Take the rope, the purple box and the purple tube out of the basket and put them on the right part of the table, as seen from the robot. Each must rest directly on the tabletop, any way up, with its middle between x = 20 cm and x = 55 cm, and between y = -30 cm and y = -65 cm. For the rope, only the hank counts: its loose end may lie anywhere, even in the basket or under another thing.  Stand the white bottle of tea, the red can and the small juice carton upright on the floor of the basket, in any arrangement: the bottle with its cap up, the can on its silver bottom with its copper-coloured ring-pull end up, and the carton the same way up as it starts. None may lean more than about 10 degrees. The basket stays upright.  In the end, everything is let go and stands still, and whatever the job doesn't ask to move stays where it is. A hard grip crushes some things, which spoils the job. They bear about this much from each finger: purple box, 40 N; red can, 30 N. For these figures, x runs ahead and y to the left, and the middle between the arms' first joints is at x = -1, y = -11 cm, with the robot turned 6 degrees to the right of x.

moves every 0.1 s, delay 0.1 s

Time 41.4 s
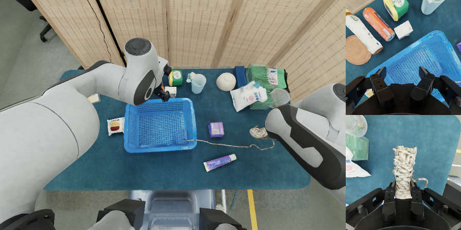C569 R608672292500600500512500401031e567551197 L485668335503600508588501452074e444558228

R518526498500500500490 L517512528500486500500
R513529499 L518511528500485500500
R507532501 L516512528501485500500
R504533501 L516513527501486499500
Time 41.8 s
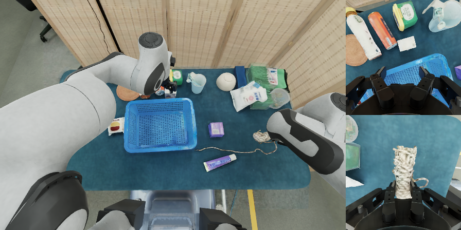C569 R615684291500600499512499401031e571554205 L492673347503600509596500473074e447565240

R501532501 L515518524500487500500
R500531502 L513521522500489500500
R500517503 L507514513500494500500
R500515502 L504513508501496500500
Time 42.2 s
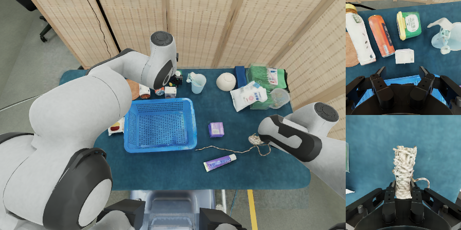C569 R616698290500600499512499401031e573558214 L497680356502599510599499490074e451572248

R501513502 L502514506501496500500
R501519502 L504519507501497500500
R501514502 L504515506
R500507503 L501509504
